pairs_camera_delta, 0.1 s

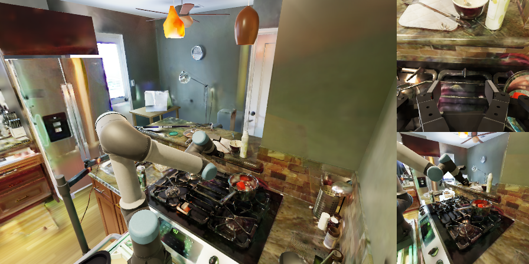R 112 148 1157, 37 42 83, 85 21 -48, 60. Camera 1070, 0 -92 -39

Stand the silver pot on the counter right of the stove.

position x=+25 y=+32 z=-66 rotation rx=+0.0 ry=+2.9 rz=+0.7 grip=-5
